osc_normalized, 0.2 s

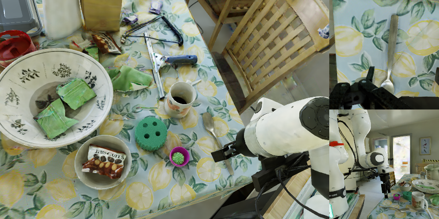R 331 72 87, 17 -9 -98, 32 95 -4, 83. Camera 379 432 720, 22 -43 -88, -69 -70 17

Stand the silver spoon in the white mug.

[-0.026, -0.036, -0.020, 0.007, -0.006, -0.042, -1.00]
